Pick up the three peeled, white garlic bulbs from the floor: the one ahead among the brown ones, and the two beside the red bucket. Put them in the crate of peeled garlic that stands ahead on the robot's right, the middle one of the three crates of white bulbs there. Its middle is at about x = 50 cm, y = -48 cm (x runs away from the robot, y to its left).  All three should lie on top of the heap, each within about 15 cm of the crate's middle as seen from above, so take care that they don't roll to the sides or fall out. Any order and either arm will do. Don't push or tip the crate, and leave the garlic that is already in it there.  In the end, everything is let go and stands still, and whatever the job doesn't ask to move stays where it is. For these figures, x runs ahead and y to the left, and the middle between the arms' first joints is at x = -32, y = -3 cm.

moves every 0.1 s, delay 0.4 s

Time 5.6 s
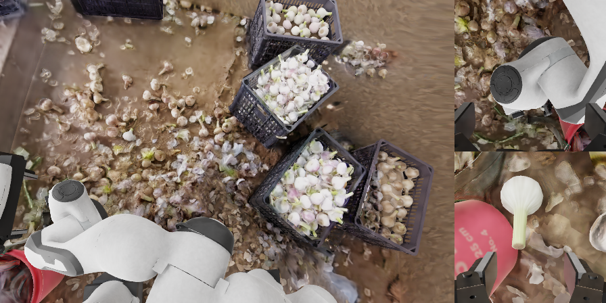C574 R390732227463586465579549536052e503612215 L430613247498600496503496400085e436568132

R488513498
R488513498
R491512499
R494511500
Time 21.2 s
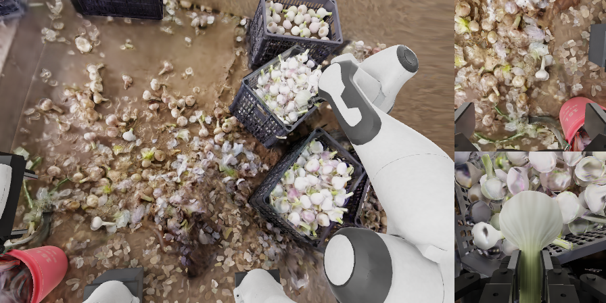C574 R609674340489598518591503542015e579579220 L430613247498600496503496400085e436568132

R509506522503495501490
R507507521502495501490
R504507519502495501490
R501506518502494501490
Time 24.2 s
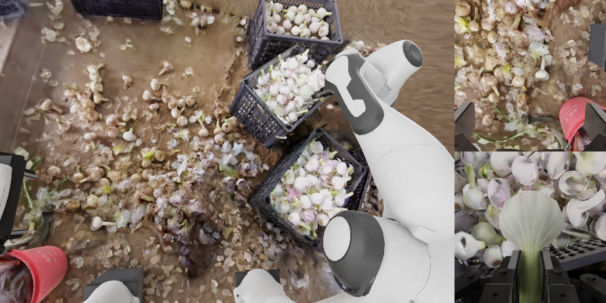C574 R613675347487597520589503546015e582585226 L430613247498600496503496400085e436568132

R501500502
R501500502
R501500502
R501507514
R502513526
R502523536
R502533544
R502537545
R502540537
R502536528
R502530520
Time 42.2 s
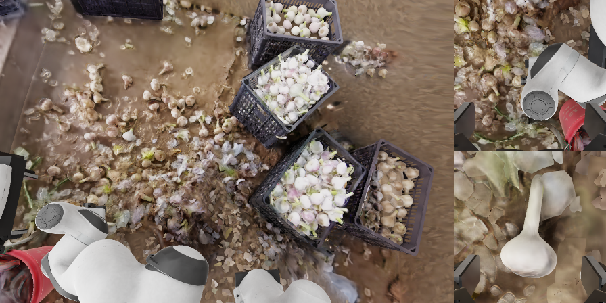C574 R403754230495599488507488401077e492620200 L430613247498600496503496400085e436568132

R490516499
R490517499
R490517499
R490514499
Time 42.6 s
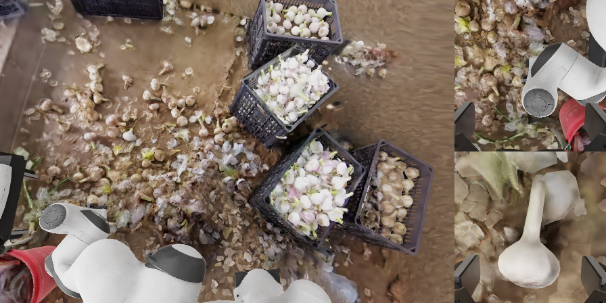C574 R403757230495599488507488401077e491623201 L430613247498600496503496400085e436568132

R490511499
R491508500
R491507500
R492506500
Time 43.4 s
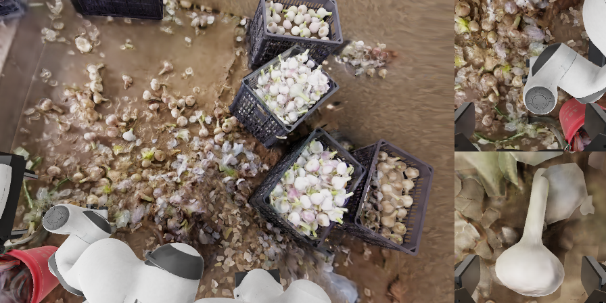C574 R401762230493599488508489401077e490627201 L430613247498600496503496400085e436568132

R501498501
R502498500
R502498500
R502498500
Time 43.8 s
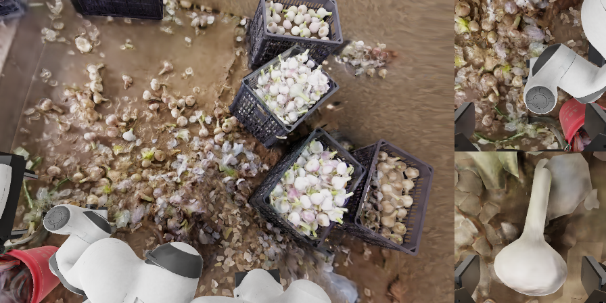C574 R400763229492599489508489401077e490629201 L430613247498600496503496400085e436568132

R502498499
R502498499
R502499499
R502499499
R502499499500500500460
R502499499500500500460
R502499499500500500460
R502499500500500500460
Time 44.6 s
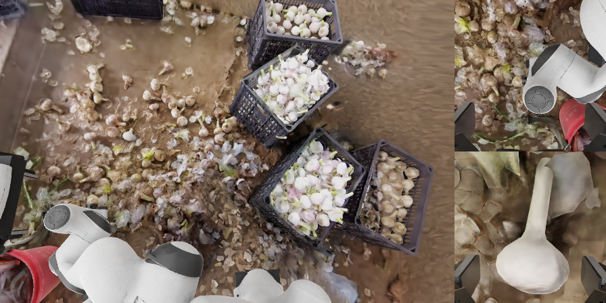C574 R400763230492599488507489401077e490629201 L430613247498600496503496400085e436568132

R502499500500500500460
R502499500500500500460
R502498500500500500460
R502498500
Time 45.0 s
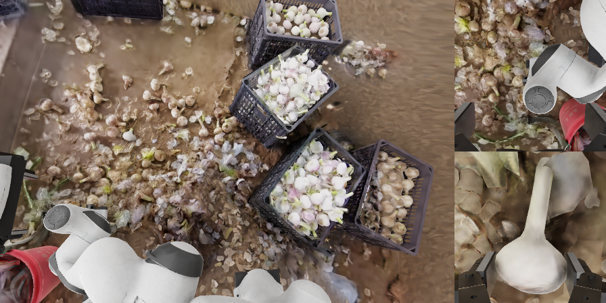C574 R400763230492599488507489401050e490629201 L430613247498600496503496400085e436568132

R502498500
R502498500
R501498500
hold
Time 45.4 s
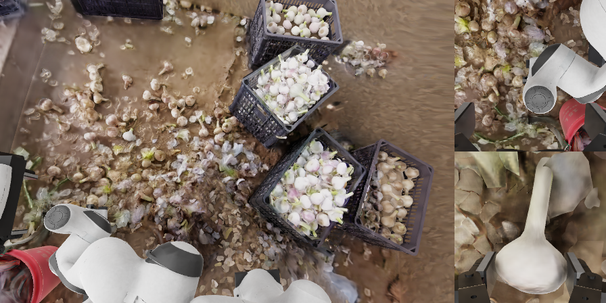C574 R400763230492599488507489401050e490629201 L430613247498600496503496400085e436568132

hold
hold
hold
hold
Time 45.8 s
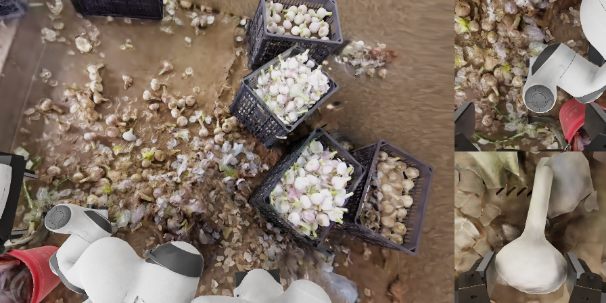C574 R400763230492599488507489401050e490628201 L430613247498600496503496400085e436568132

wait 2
R501488500
R501476501
R505463504
R509454506
R519452511
R528454515
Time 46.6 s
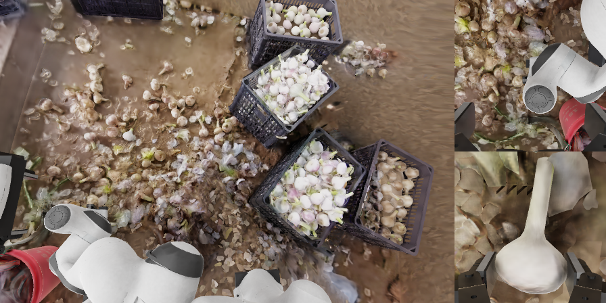C574 R400762230492599488507489401050e490627201 L430613247498600496503496400085e436568132

R536461519500497497490
R540466521501495497490
R542472523502492498490
R543475524503491498490
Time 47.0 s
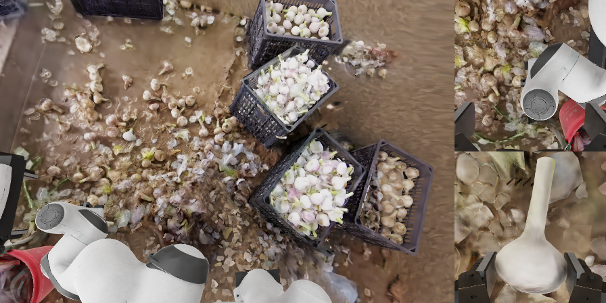C574 R401750232490599489507490401050e493618201 L430613247498600496503496400085e436568132

R543478525504490498490
R542479527506489499490
R542480529507489499490
R542481530507488499490
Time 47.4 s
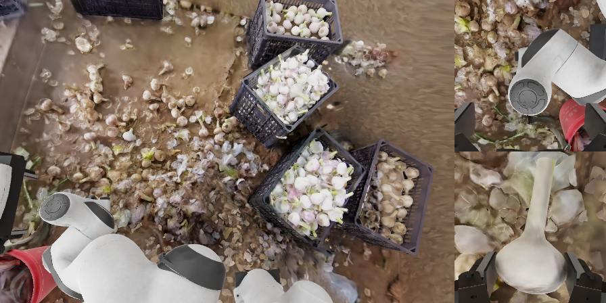C574 R410740238491599489511490401050e499606203 L430613247498600496503496400085e436568132

R543482530507488498490
R542482531507488498490
R542483531507488498490
R541483531507488498490
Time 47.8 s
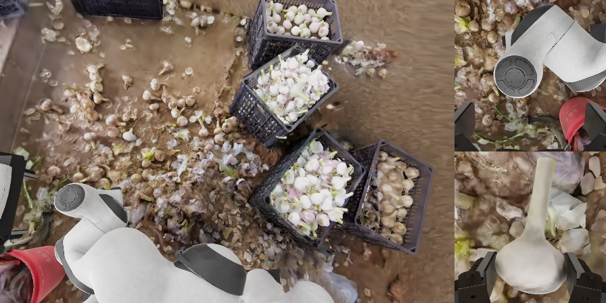C574 R422734245492599491520493402050e505598205 L430613247498600496503496400085e436568132

R541483531507488498490
R541482531507489498490
R541482532507489498490
R541482532506488498490
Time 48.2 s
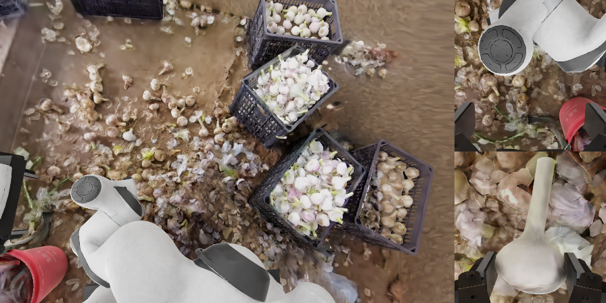C574 R434729253494600494531497405050e511591206 L430613247498600496503496400085e436568132

R540482532506488498490
R540482532506488498490
R540482532507488498490
R540482532507488498490
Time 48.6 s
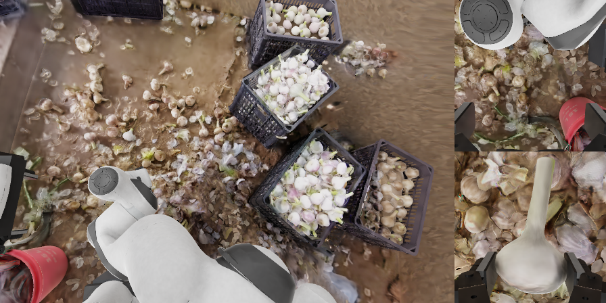C574 R446725261495600498540500409050e518586207 L430613247498600496503496400085e436568132

R540481531507489498490
R539481531506489498490
R539481532506489498490
R539481533506488497490
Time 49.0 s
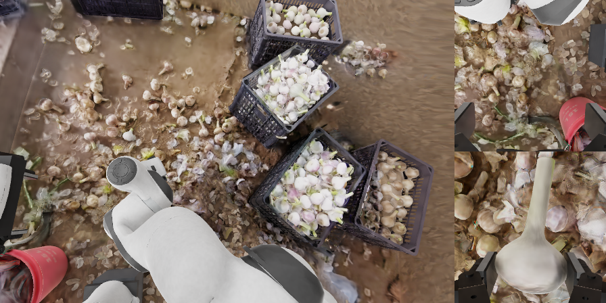C574 R458720269496600501550503414050e524582207 L430613247498600496503496400085e436568132

R540481533507488497490
R540481533507488497490
R539482532506488497490
R539482532506489497490
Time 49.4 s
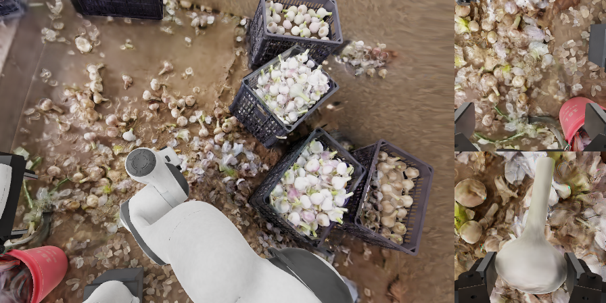C574 R470716276496600505559506419050e530578207 L430613247498600496503496400085e436568132

R539481533506489497490
R540481533506489496490
R540481533506488496490
R540481533506488496490
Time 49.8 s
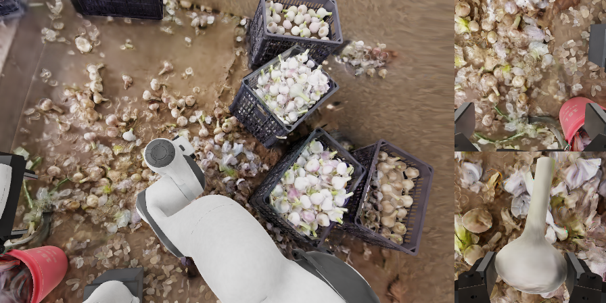C574 R482711284497600509567508426050e536575207 L430613247498600496503496400085e436568132

R539481533506489496490
R540481533506489496490
R540481533506489496490
R540481533506489496490
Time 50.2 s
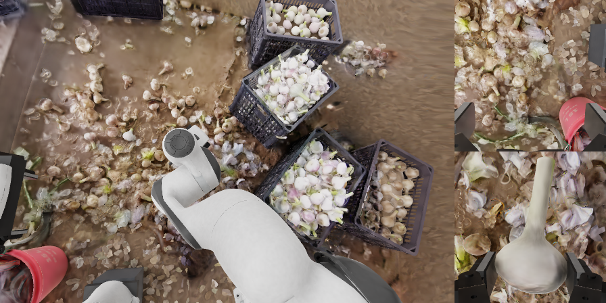C574 R493707292498599512575509434050e541573207 L430613247498600496503496400085e436568132

R540481533506489495490
R540481533506489495490
R540481534506488495490
R539481535506488495490
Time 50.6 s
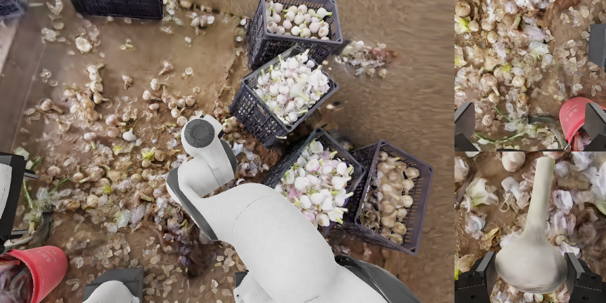C574 R505702300499599516581510442050e546572207 L430613247498600496503496400085e436568132

R540481536506489495490
R539480537506489494490
R539480539505489494490
R539480540505489494490
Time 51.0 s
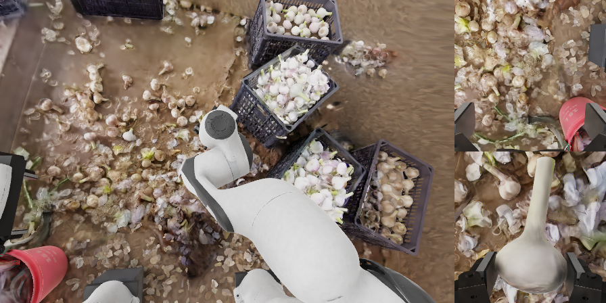C574 R517698307500598519587510452050e550571207 L430613247498600496503496400085e436568132

R539481541505489494490
R540482540505490494490
R539484540505490494490
R539486541505490494490
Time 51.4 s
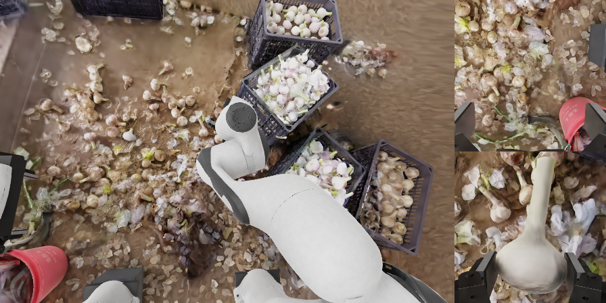C574 R529694314500597523592509461050e554570207 L430613247498600496503496400085e436568132

R539487542504490494490
R539489543504490494490
R539492545504490495490
R538496546504490495490
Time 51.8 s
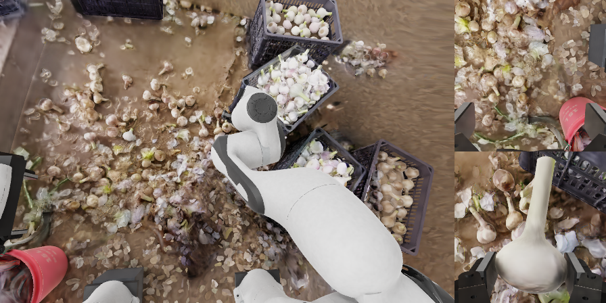C574 R541689322502596527596506471050e557570207 L430613247498600496503496400085e436568132

R537499547503490495490
R536500548503491495490
R536501549504491496490
R536501549504491496490
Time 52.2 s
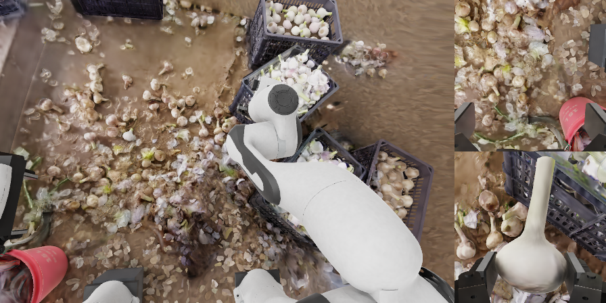C574 R554684329504595531598502482050e560570209 L430613247498600496503496400085e436568132

R537502549504490496490
R537502549504490496490
R537503549504491496490
R538503549504491495490
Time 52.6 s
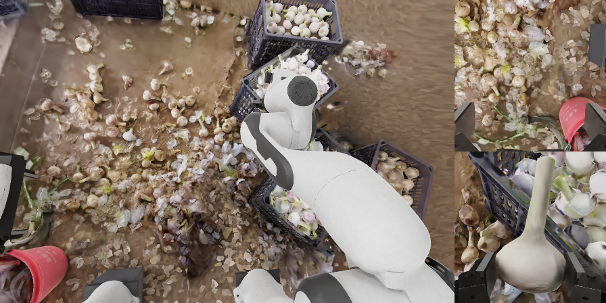C574 R566682337505594534600497491050e563572213 L430613247498600496503496400085e436568132

R526505541503494497490
R524505539503494497490
R521505537503494498490
R520504536503494498490
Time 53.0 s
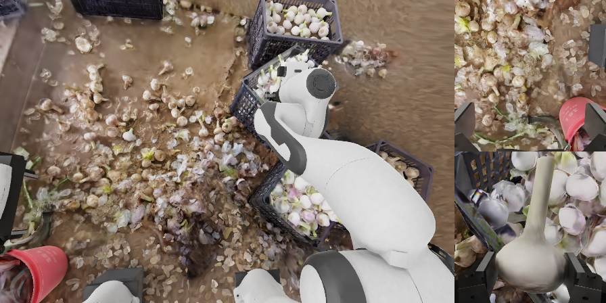C574 R578681345506592538600493501050e567576217 L430613247498600496503496400085e436568132

R516504531502496498490
R515504530502496498490
R513505528502496498490
R512505527502496499490
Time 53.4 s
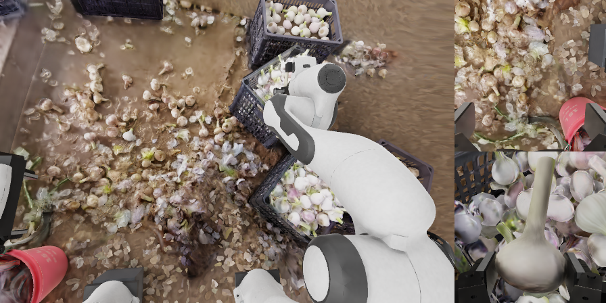C574 R586682351507591540599489507050e570579222 L430613247498600496503496400085e436568132

R512504525502497499490
R511504524
R511504524501498499490
R510504524
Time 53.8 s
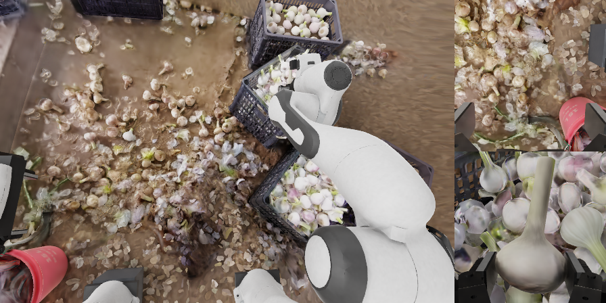C574 R590682355507591541599487511050e572581224 L430613247498600496503496400085e436568132

R510505523501498499490
R507505521
R505505518
R503505517
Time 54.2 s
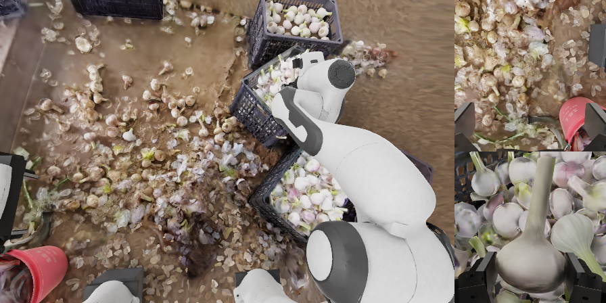C574 R593681357508590542598486513050e574582225 L430613247498600496503496400085e436568132

R502504516
R502504516
R503504515
R503503514
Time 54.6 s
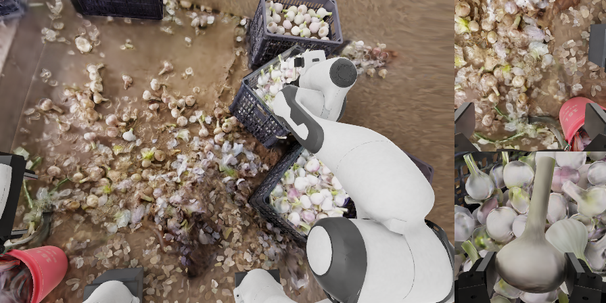C574 R595682359508590543598485514050e574583226 L430613247498600496503496400085e436568132

R503500513
R502496510
R501494506
R500494502
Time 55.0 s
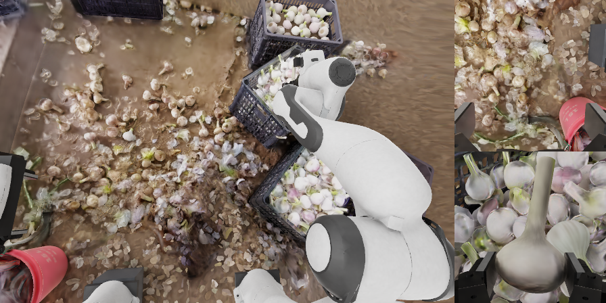C574 R595683360508590542598485514050e575585227 L430613247498600496503496400085e436568132

R499495498
R499498497
R499499496
R500499496
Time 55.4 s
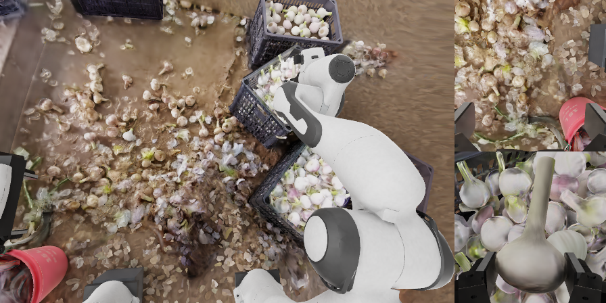C574 R596684363508590543598485514050e575587230 L430613247498600496503496400085e436568132

R500499496
R500499496
R500499496
R500499496
R500499496
R500499496
R502504508
R504508521
R506513533
R508517546
R509527551
R509535551
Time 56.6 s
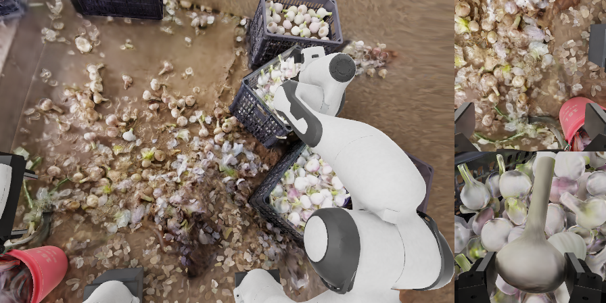C574 R596683363507590543598485514050e575588230 L430613247498600496503496400085e436568132

R507532541
R505533532
R503530524
R502527520
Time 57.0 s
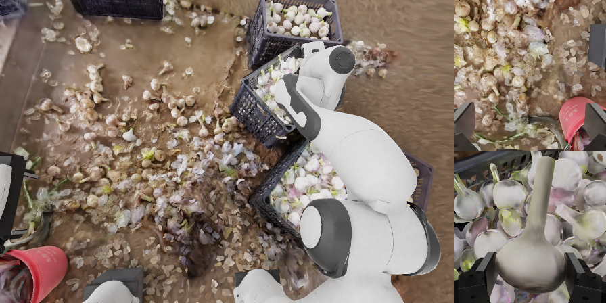C574 R597685370507591542598486514050e576593234 L430613247498600496503496400085e436568132

R502522518
R502519517503499499490
R501517516503499499490
R501516516503499499490
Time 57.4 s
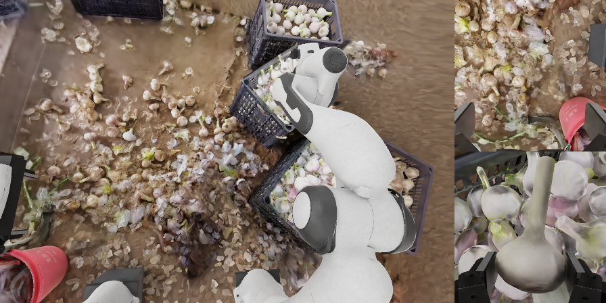C574 R599694375507591541598486514050e577601240 L430613247498600496503496400085e436568132

R501515516503500499490
R501514516504500499490
R501515516504500499490
R501515515503500499490
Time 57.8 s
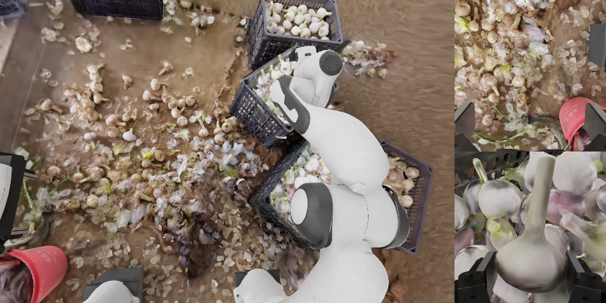C574 R599699375507591540598486515050e578604242 L430613247498600496503496400085e436568132

R501513514503500499490
R501512514
R501511513
R501511513
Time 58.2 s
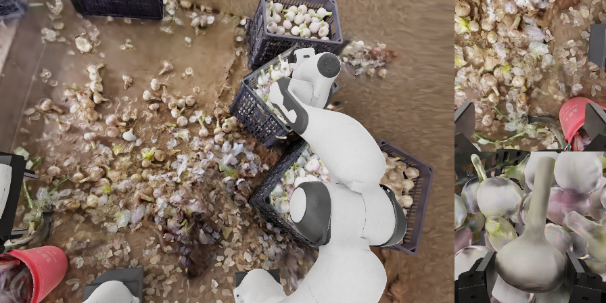C574 R599701376507591541598486515050e578606242 L430613247498600496503496400085e436568132

R501511513
R501511513
R501510512
R500508510
R500504506
R500500503
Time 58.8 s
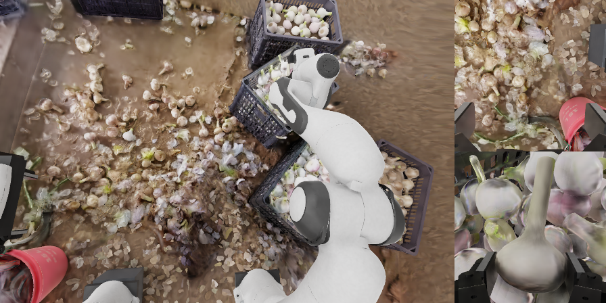C574 R599702377507591542598486514050e578607243 L430613247498600496503496400085e436568132

R500496500
R500495499
R500495498
R500496498
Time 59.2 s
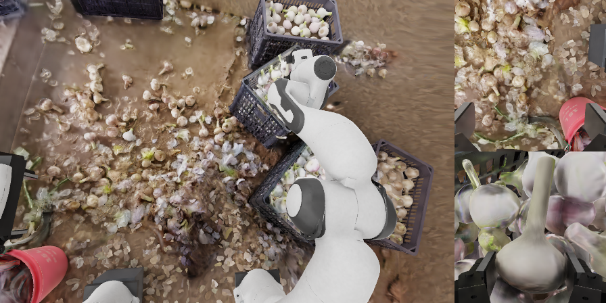C574 R599705379507590543598485514050e578611245 L430613247498600496503496400085e436568132

R500497498
R500497497
R500497497
R500497497
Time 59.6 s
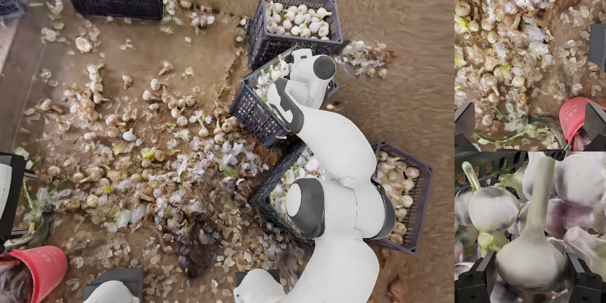C574 R599705380508590543598485515050e578611245 L430613247498600496503496400085e436568132

R500497497
R500498497
R500499497
R499500496
R499501497
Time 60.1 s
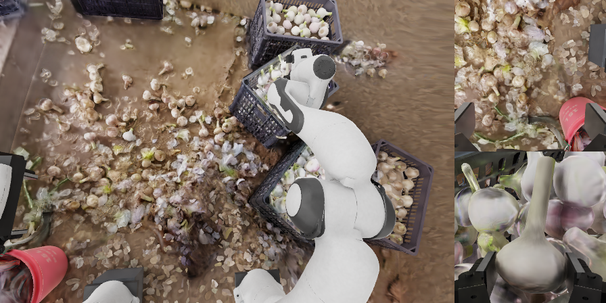C574 R599705380508590544598485514050e578611245 L430613247498600496503496400085e436568132

R500501497
R500501497
R499501498500500500521
R500500498500500500521
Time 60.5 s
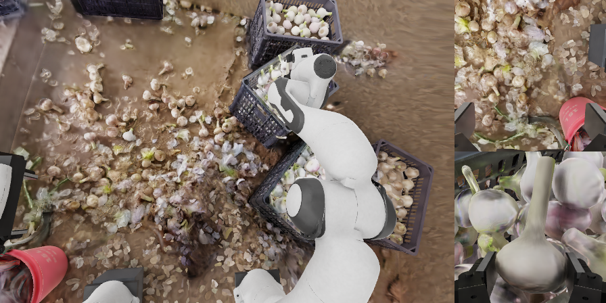C574 R599704380508590543598485514050e578611245 L430613247498600496503496400085e436568132

R500500499500500500521
R500500499500500500516
R500500500
hold
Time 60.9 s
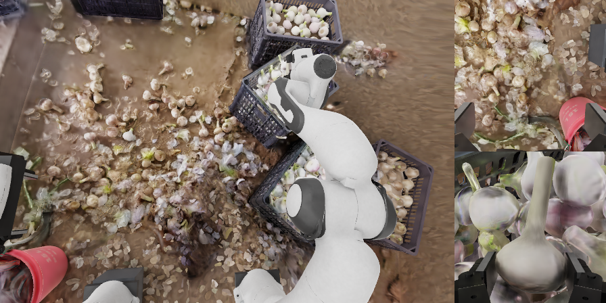C574 R599704380508590543598485514053e578610245 L430613247498600496503496400085e436568132

hold
hold
hold
hold
